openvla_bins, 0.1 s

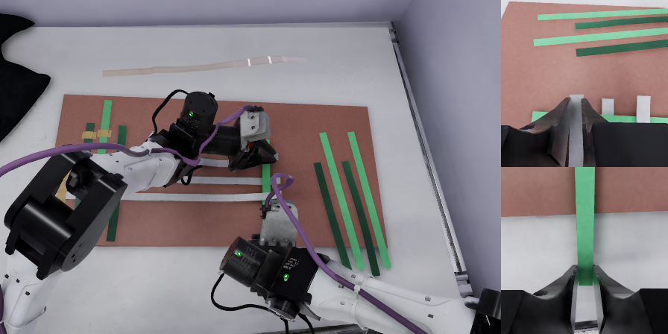R 32 196 811, -5 -6 100, 100 3 5, 15. L 41 -24 880, 95 10 31, 4 91 -42, 14. Camera 847, 11 -39 -91

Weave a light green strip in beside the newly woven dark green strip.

128 129 128 128 128 128 23 128 128 128 128 127 129 86
